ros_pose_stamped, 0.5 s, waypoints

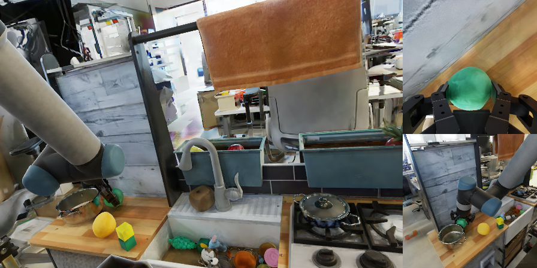R 705 323 42, 35 4 -93, -57 -78 -25, 55. Camera 179 -294 428, 86 41 -30, 37 -91 -19
pose: {position: {x: 0.7053, y: 0.3227, z: 0.0420}, orientation: {x: -0.930, y: 0.320, z: -0.164, w: 0.079}}
gripper: {position: 0.0552}

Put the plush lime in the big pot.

pose: {position: {x: 0.6990, y: 0.3263, z: 0.1122}, orientation: {x: -0.930, y: 0.320, z: -0.161, w: 0.081}}
gripper: {position: 0.0150}
